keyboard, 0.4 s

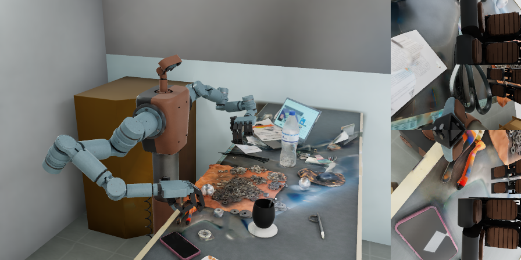R -39 787 1284, 3 100 0, -98 3 21, 68, tips -73 -65 114, -90 -144 119, -67 -157 116, -14 -82 62, 5 -92 52. L 233 772 1949, -1 99 -12, 6 -12 -99, 54, tips -69 74 106, -84 144 115, -59 150 113, -12 83 61, 8 92 54. Base. Head -6 49. Camera 850, 0 34 94, 100 0 0

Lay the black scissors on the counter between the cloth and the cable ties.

R> z3 L> a22 s55 i1 q1 l1 x8
